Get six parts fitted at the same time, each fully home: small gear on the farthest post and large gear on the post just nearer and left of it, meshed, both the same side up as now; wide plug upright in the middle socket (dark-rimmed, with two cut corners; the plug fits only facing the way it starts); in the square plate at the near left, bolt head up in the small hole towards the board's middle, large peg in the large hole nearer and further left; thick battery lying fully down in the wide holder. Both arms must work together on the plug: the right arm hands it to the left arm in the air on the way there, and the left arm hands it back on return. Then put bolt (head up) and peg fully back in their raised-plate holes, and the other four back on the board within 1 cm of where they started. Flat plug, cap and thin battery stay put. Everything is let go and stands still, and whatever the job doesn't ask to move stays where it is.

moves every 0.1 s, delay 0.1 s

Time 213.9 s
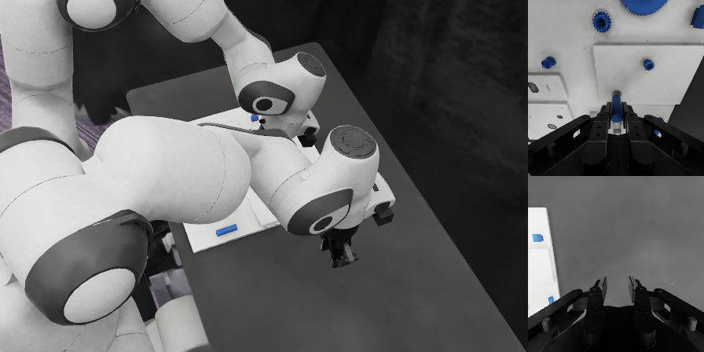C554 R530740380499600500536500407032e448615322 L492768450465593490535503406015e432625440

L503510500
L504510501
L504510501
L504510501
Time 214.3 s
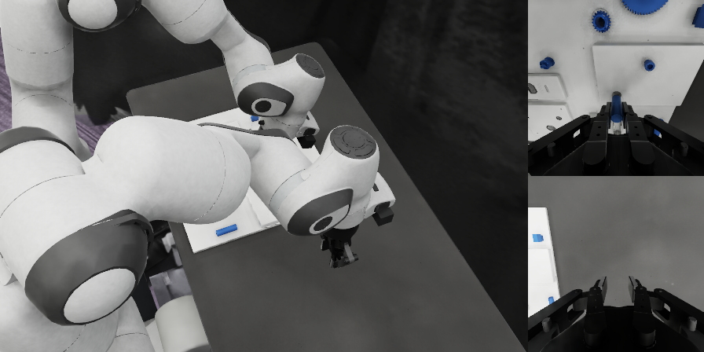C554 R530740380499600500536500407032e448615322 L492769450465593490535503406015e432625440

L505509501
L506508501
L506508501
L507509501
L507509502
L508509502
L509509502
L509509502
L509509502
L506510501501500497490
L502512501501500494490
L499512500502500492490
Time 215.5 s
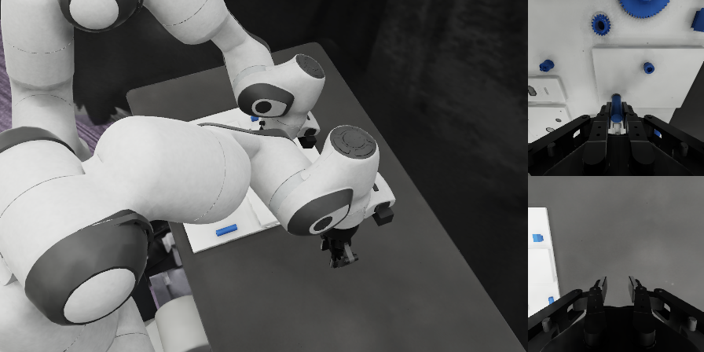C554 R530740380499600500536500407032e448615322 L493770450467594490535503406015e433625440

L494512499502500490490
L494507498502500489490
L493508498502500488490
L494506498501500492490
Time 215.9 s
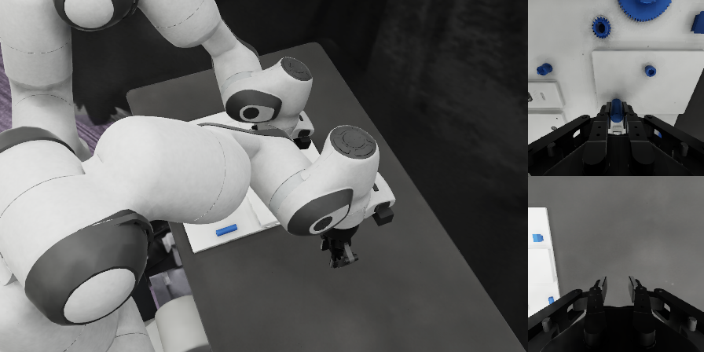C554 R530740380499600500536500407032e448615322 L492773450475597492536502407015e431624439

L494506498501501495490
L496504499
L498502499
L498502499
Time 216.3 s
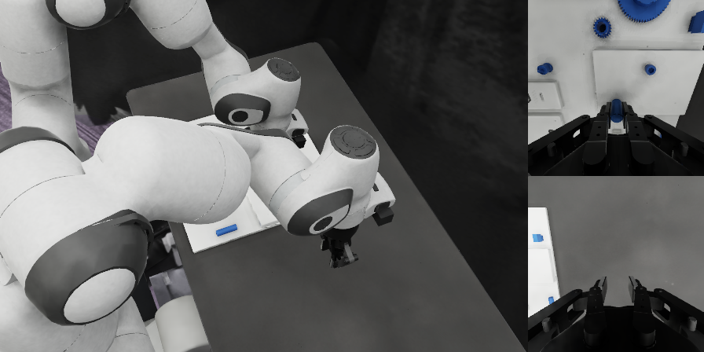C554 R530740380499600500536500407032e448615322 L492773450481598494536501407015e429623439

L498502499
L498502499
L498502499
L498502499
L498502499
L498502499
L498502499
L499500499500501500540
L500498500500500500540
L500498500500500500540
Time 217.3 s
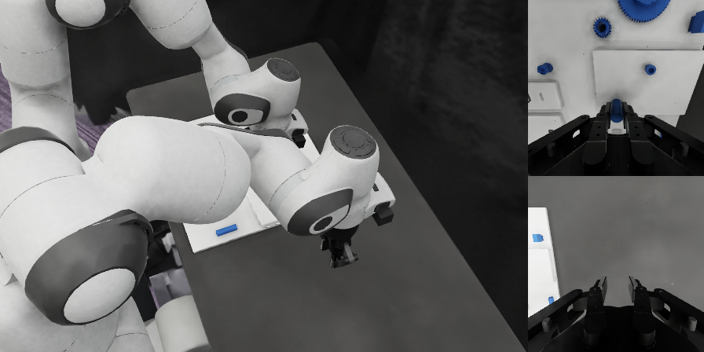C554 R530740380499600500536500407032e448615322 L492773450481598494536501407020e429623439

L500497500500500500540
L500493500500500500540
L500489500500500500536
L500482500500500500528
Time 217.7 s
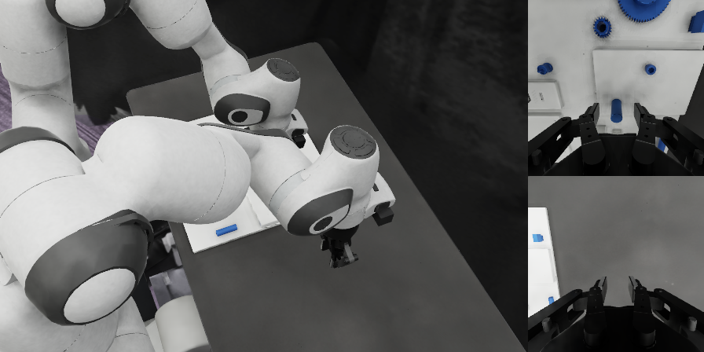C554 R530740380499600500536500407032e448615322 L492773450481598494536501407054e428623439

L500476500500500500520
L498470499500500501511
L496466499
L489468498499510501500
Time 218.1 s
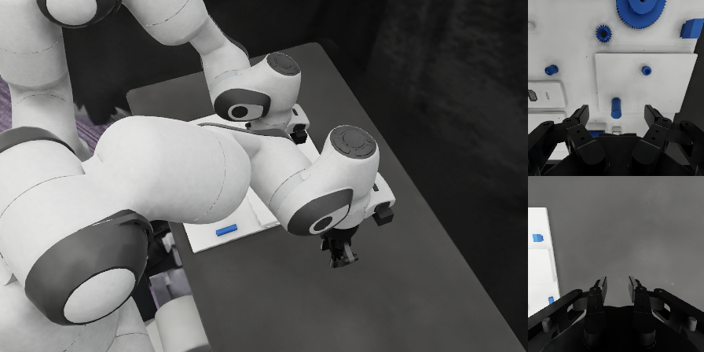C554 R530740380499600500536500407032e448615322 L493769450483598494536501407078e425621438

L483472498498521499500
L473482499498536498500
L465490500498546497500
L460496502498553495500
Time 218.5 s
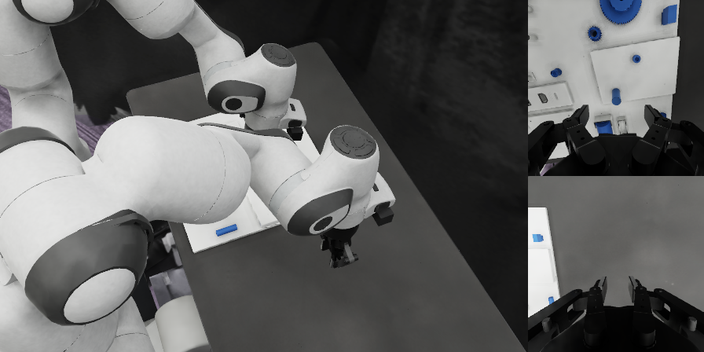C554 R530740380499600500536500407032e448615322 L490763450484599496515498401078e418618436

L460500502498557493500
L460501503498559492500
L460501505498560492500
L461500506498559492500
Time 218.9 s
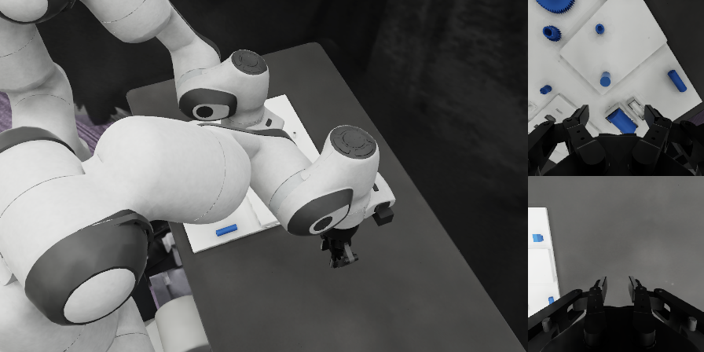C554 R530740380499600500536500407032e448615322 L480765449489599500459495409078e410616434

L462500505498558492500
L467503503499552493500
L472506501499545493500
L482510500499531496500
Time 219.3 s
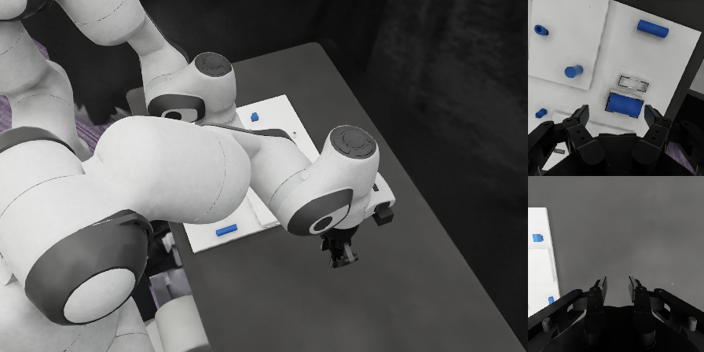C554 R530740380499600500536500407032e448615322 L470767451497600501417498444078e403615433

L490513499500519497500
L497514500500511499500
L500515500500506500500
L501515501500504501500
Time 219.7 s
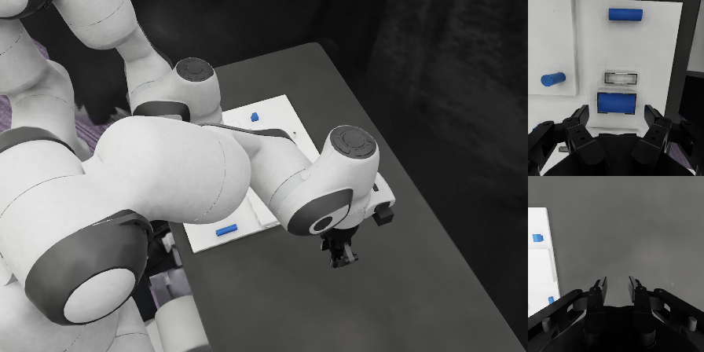C554 R530740380499600500536500407032e448615322 L466770451501600500408501461078e404615434

L501514502500503501500
L502510502
L503507502
L503504503
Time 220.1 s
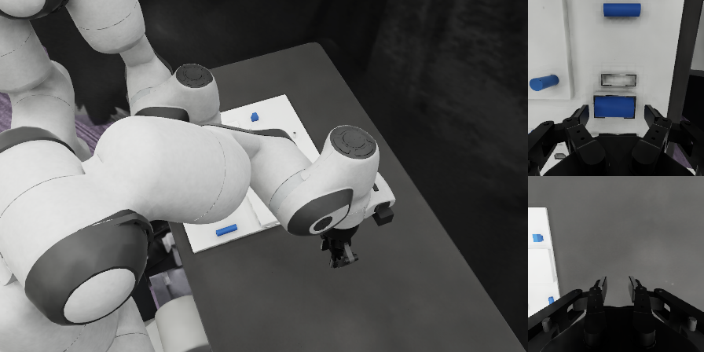C554 R530740380499600500536500407032e448615322 L465774450501600500407501463078e408616435

L504502503
L504501503
L504501503
L504501503
